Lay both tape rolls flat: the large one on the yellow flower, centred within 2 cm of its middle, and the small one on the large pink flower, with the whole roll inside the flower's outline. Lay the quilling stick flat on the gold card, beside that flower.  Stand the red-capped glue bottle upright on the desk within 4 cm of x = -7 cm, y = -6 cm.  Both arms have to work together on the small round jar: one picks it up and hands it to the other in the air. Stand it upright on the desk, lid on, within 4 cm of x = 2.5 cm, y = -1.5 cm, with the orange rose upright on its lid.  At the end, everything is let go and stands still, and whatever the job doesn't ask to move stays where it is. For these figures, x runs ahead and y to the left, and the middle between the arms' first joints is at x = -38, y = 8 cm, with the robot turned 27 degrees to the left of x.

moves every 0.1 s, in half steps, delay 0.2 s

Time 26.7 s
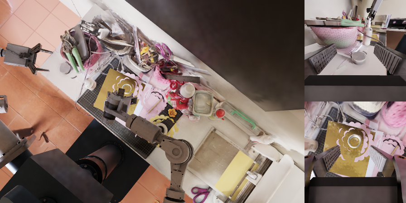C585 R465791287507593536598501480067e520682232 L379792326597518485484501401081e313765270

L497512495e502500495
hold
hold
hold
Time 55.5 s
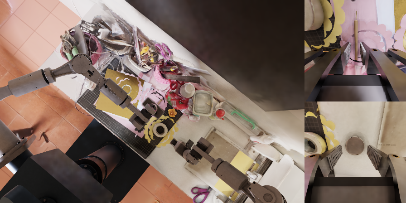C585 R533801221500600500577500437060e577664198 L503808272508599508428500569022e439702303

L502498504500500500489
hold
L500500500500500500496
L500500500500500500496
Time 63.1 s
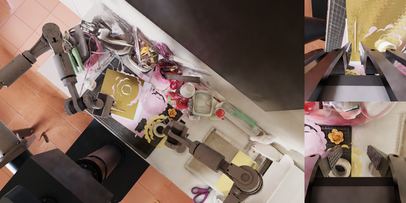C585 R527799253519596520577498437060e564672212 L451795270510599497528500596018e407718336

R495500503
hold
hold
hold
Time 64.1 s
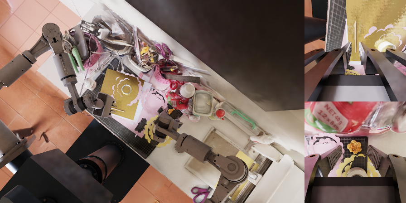C585 R523800263522594527577500436060e558678218 L451795270510599497528500596018e407718336

R505524504
R505524504
R505520504
R504518503
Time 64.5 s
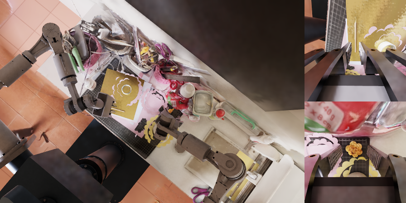C585 R524805264522594527577500436060e558682218 L451795270510599497528500596018e407718336

R502514504
R501510502
R500506500500500500495
R500502500500500500495
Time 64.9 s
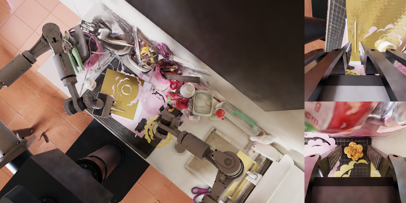C585 R525809265522594527577500436060e557684218 L451795270510599497528500596018e407718336

R500500500500500500494
R500500500500500500494
R500500500500500500495
R500500500500500500494
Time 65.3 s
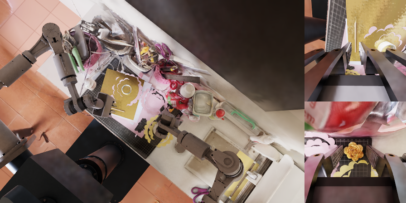C585 R525809265522594527577500436054e557685218 L451795270510599497528500596018e407718336

R500500500500500500494
R500500500500500500495
R500500500500500500494
R500500500500500500494
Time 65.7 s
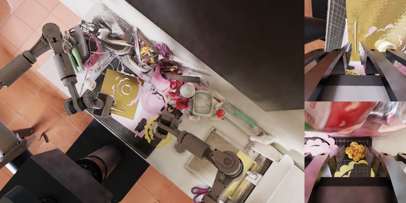C585 R525809265522594527577500436044e557685218 L451795270510599497528500596018e407718336

R500500500500500500495
R500500500500500500494
R500500500500500500495
R500500500500500500495
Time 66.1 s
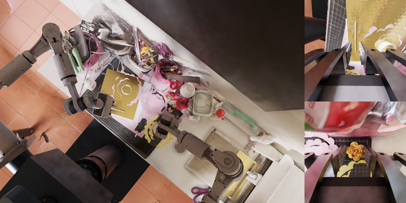C585 R525809265522594526577500436040e557685218 L451795270510599497528500596018e407718336

R500494500500500500507
R499488498
R500482500
R499478498
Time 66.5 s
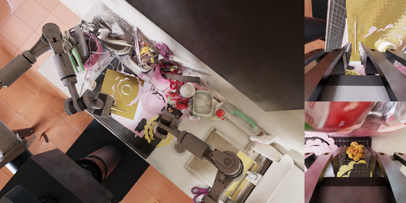C585 R525809265522594526577500436039e557684218 L451795270510599497528500596018e407718336

R498476496
R498476496
R496476497
R496476497
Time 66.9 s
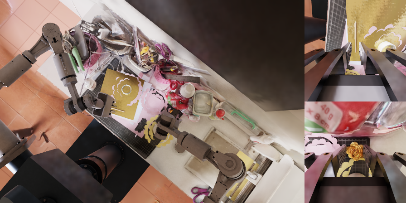C585 R524805264522594526577500436039e558681218 L451795270510599497528500596018e407718336

R498480496
R498484496
R499492498
hold
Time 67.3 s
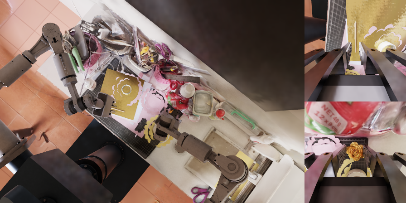C585 R523800263522594526577500436039e558678218 L451795270510599497528500596018e407718336

hold
hold
R499500494e500498500
R501500479500504500500e500496500
R500502457500508500500e498492501
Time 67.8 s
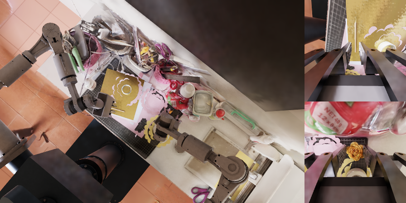C585 R523800263522594526577500436039e558677218 L451795270511599497528500596018e407718336

R502504438499510498500e498488501
R504504426499510498500e496486502
R507502415500512500500e497482499
R511498409500512500500e497482499
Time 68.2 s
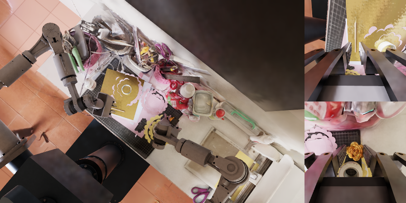C585 R524800253524594525572500430039e558675218 L451795270511599497528500596018e407718336

R514494407500512500500e496482500
R516492410500514500500e496482500
R516490419498512501500e496486500
R514490432498510501500e497488499
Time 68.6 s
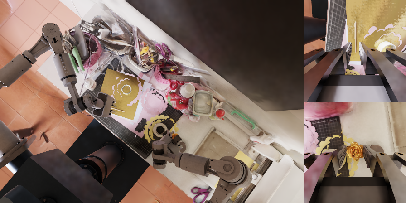C585 R526799233526594523563501423039e557671218 L451795270511599497528500596018e407718336

R513492448500508500500e496492502
R507494469e496496502
R503498489e498498501
hold
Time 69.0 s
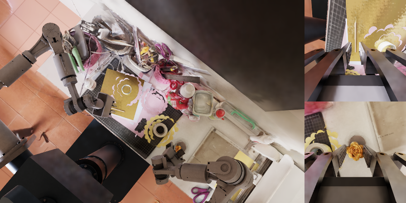C585 R529798219527594520558501418039e557669217 L451795270511599497528500596018e407718336

hold
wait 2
R502502504500502500490
R507506505
R513512507
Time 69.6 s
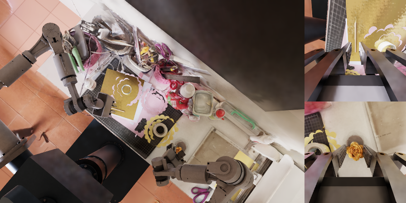C585 R529797219527594520558501418039e557669217 L451795270511599497528500596018e407718336

R514514509e530526484
R514514509e534530482
R513516507
R512516505
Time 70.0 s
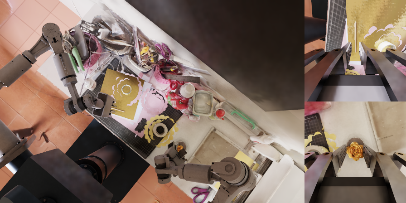C585 R532800221528594520558501418039e560671216 L451795270511599497528500596018e407718336

R508514503
R504512500
R500508500e511520494
R499504498500500500518e511516494
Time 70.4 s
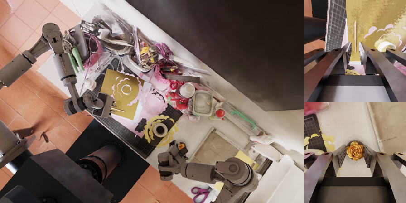C585 R533803222528594520557501418039e562674214 L451795270511599497528500596018e407718336

R499502498500500500518
R500500500500500500514
hold
hold
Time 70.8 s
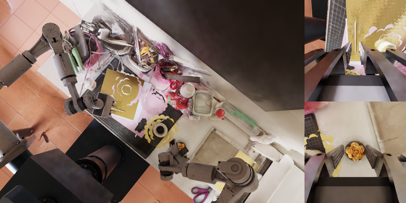C585 R534803222528594520557501418053e564676214 L451795270511599497528500596018e407718336

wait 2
R499494498
R497488499
R497480499
R496476497
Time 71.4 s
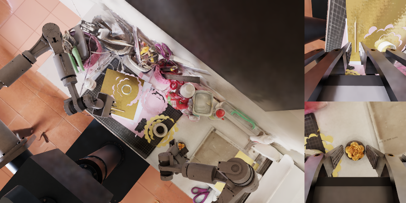C585 R534803222528594520557501418054e564675213 L451795270511599497528500596018e407718336

R495474498500500500512
R496474500500500500512
R497474499500500500513e505484493
R497474499500500500507e505484493
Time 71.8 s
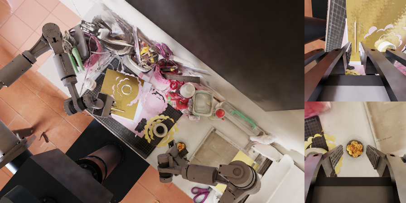C585 R533798221528594520557500418059e564671213 L451795270511599497528500596018e407718336

R497480499500500500505
R498484501
R498490501
hold
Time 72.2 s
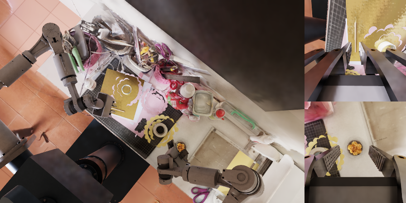C585 R532793221528594519557500418067e564668212 L451795270511599497528500596018e407718336

hold
hold
R505502502501498497500e500504500
R522506507503498494500e501510502
R540514513506500490500e503516501
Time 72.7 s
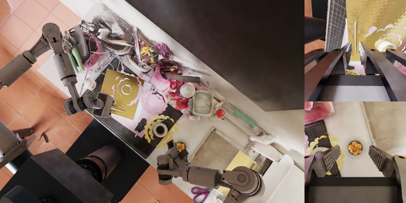C585 R532792221528594520557500418067e564667212 L451795270511599497528500596018e407718336

R558518517508498485500e505526502
R575520522509496479500e505534502
R587522524512496476500e505542502
R596520529515494472500e507548501
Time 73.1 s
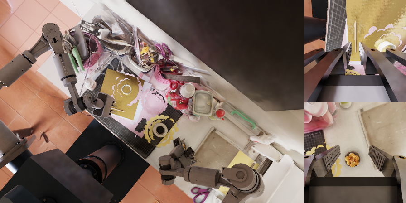C585 R543794225537589526559499419067e565671212 L451795270511599497528500596018e407718336

R596516529516492469500e506554499
R595510531517490468500e506556499
R589504532520486469500e506558495
R579498531522484468500e505562493
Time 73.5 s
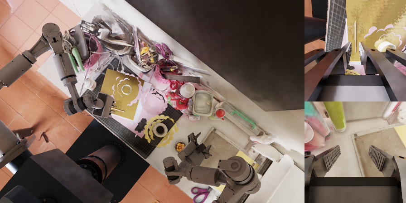C585 R564797232554575539563495422067e566681212 L451795270511599497528500596018e407718336

R565494529523480470500e504564491
R550490530524478472500e503564489
R530488527524476476500e502562487
R512486523524474481500e502560486
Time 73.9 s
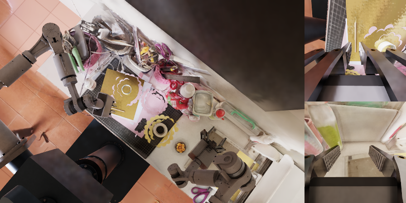C585 R581795241562551559572493431067e567694210 L451795270511599497528500596018e407718336

R496484518523472483500e499558485
R482486514523472488500e498556483
R472488508522472491500e498554483
R466488500520474494500e496548484
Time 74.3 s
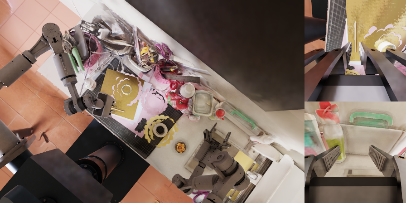C585 R582791246554529579583494445067e568706207 L451795270511599497528500596018e407718336

R461490495517476498500e496540484
R463492494516480501500e497534486
R471496492513484502500e496528488
R478496493507488501500e498518492
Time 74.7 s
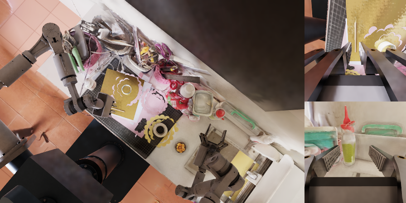C585 R575787247538513591592497462067e567716204 L451795270511599497528500596018e407718336

R487498496503494501500e500510496
R495500498e499504498
hold
hold
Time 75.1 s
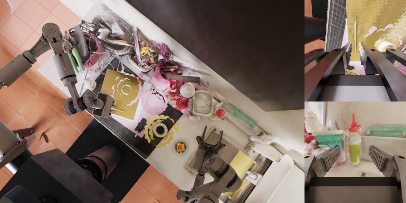C585 R571786246531509595595500469067e567719202 L451795270511599497528500596018e407718336

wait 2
R503502505500500500495
R504504512500500500495
R505506518500500500495e525492478
R509506522500500500494e533490472
R517500523
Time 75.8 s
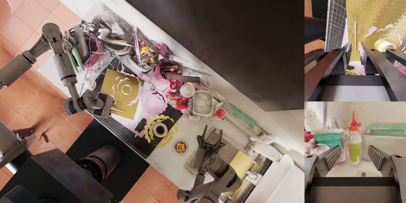C585 R570788248530509595595501469063e567719202 L451795270511599497528500596018e407718336

R512504523
R509506522e522496477
R509502525e527494470
R514500522
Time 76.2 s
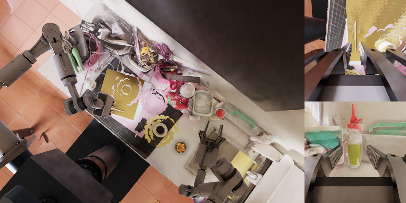C585 R572789253530509595595500469057e571717199 L451795270511599497528500596018e407718336

R512502523
R509502525e514496484
R509500525e517498477
R512498519
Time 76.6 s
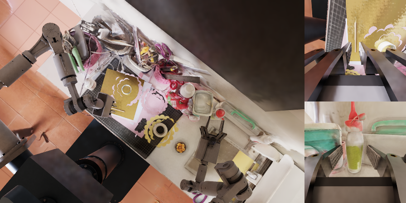C585 R574790258531509595595500469057e574716196 L451795270511599497528500596018e407718336

R509500513
R502500508502500499495
R499500503502500499495e507504487
R500502500500500500490e510500488
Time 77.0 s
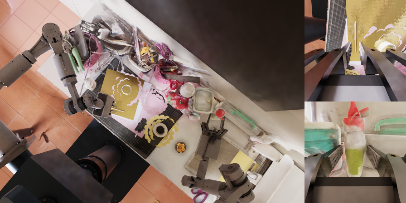C585 R576790262531509595595500469057e576715194 L451795270511599497528500596018e407718336

R504500498500500500490
R502500499500500500490
R500500500500500500490
R500500500500500500495
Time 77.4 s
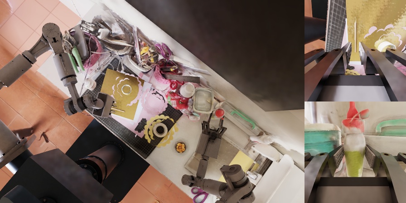C585 R576789263531508595595500469047e576715193 L451795270511599497528500596018e407718336

R500500500500500500490
R500500500500500500495
R500500500500500500495
R501494497500500500495
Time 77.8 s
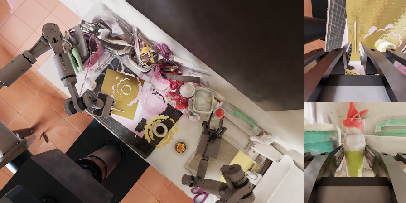C585 R576789263531508595595500469045e577715193 L451795270511599497528500596018e407718336

R502488495500500500505
R503484492
R502480490e522484477
R501478488e525484474
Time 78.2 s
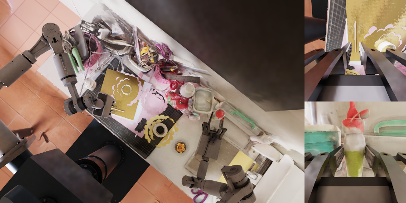C585 R576788261531509595595500469045e577715192 L451795270511599497528500596018e407718336

R505478484
R501480484
R499480485
R500480487
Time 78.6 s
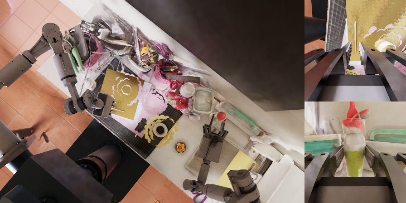C585 R576784259531508595595500469045e581712189 L451795270511599497528500596018e407718336

R500480487e517486480
R501484488e517488477
R503486489
R501492493
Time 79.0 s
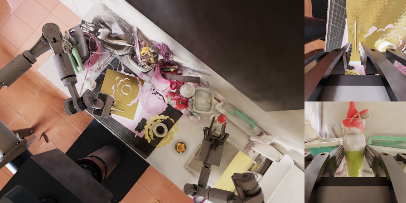C585 R576779256530508595595500469045e583709187 L451795270511599497528500596018e407718336

hold
hold
hold
R490506489499498498500e499508498
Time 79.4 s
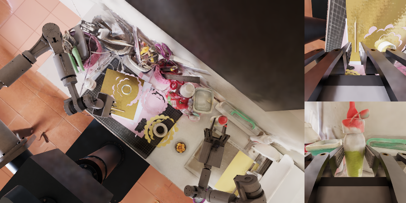C585 R576778255531508595595500469045e584709185 L451795270511599497528500596018e407718336

R462516457498494496500e493532495
R430526417497490495500e483562489
R407528386498490496500e473588483
R403522366498492501500e466600473
R410510367498494505500e461598469
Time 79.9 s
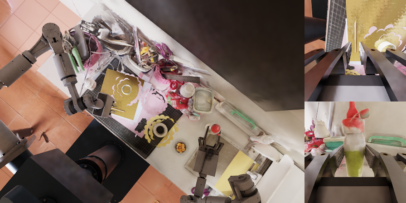C585 R566780242527507596596496474045e582717183 L451795270511599497528500596018e407718336

R430502379497498508500e460586467
R451498406497502508500e464568469
R472500442e476542481
R488502477e491516491
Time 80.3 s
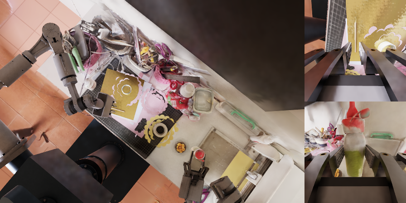C585 R549781216524507597597498476045e574735177 L451795270511599497528500596018e407718336

R498500496
hold
hold
hold
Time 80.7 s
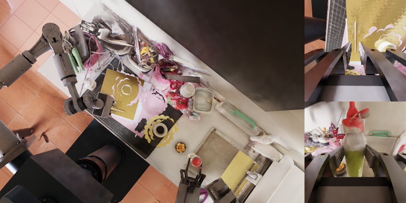C585 R547781210524509597597500476045e572740175 L451795270511599497528500596018e407718336

R492502497501498502490
R487502496
R483504493500498500490
R478504493500496500490
R476504492
R476504492500496500490
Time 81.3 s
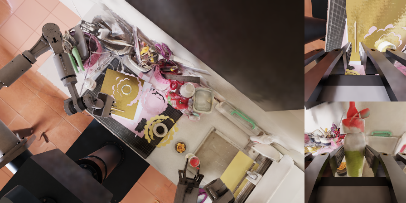C585 R544781210523508597597501477045e570741175 L451795270511599497528500596018e407718336

R476506492
R476504492500496500490
R475504491500494500490
R476504492
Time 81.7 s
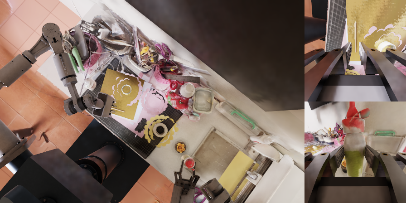C585 R539782208520508598598501480045e568745174 L451795270511599497528500596018e407718336

R476504492498496501490
R475504491
R476504492500496500490
R476506492500494500490
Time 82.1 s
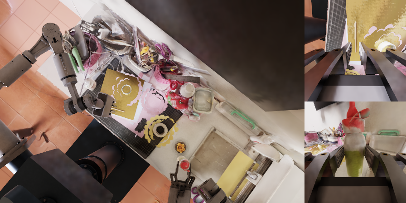C585 R533782206517508598599500483045e565748173 L451795270511599497528500596018e407718336

R476504492
R476504492500496500490
R475504491
R476504492500496500490
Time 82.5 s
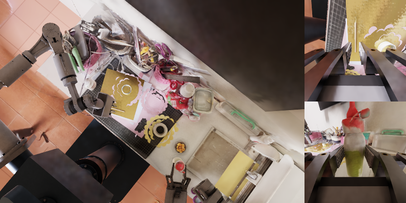C585 R528783205513509599599500487045e562750172 L451795270511599497528500596018e407718336

R476506492
R476506492500496500490
R477508494500494500490
R478510496
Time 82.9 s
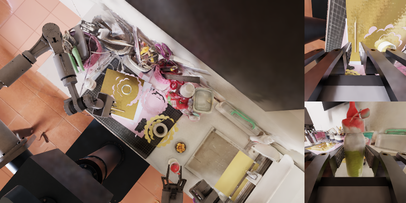C585 R523784203511508599599500489045e559753171 L451795270511599497528500596018e407719336

R478512498500496500490
R479514499
R484512499500496500490
R487512500
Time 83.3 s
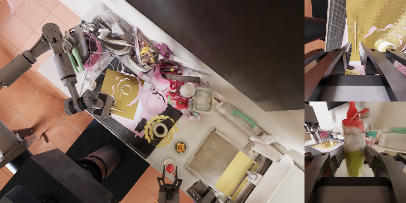C585 R518787202507509599600500493045e557755171 L451795270511599497528500596018e407719336

R493510499
R497508499
R500504500500500500528
R500502500500500500528
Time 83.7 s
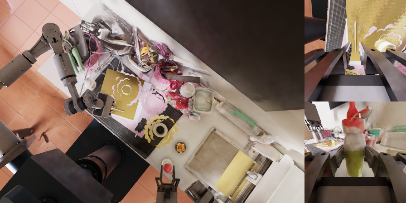C585 R516789202505509599600499495045e556756170 L451795270511599497528500596018e407719336

R500500500500500500523
R500500500500500500506
hold
hold
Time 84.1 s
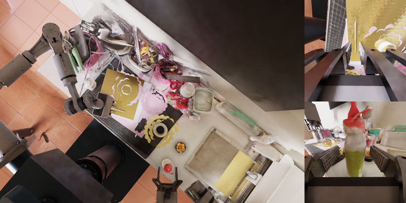C585 R516789202505508600600499495071e555756170 L451795270511599497528500596018e407719336

hold
R500496496
R498492492
R498490488
R500488482
R499488480
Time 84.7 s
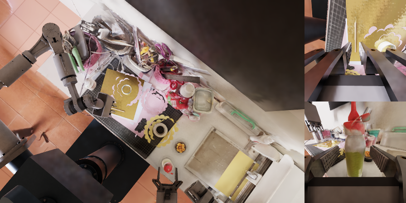C585 R516788201506508600600500494071e555757170 L451795270511599497528500596018e407719336

R499486480
R500486482
R498486483
R501484484
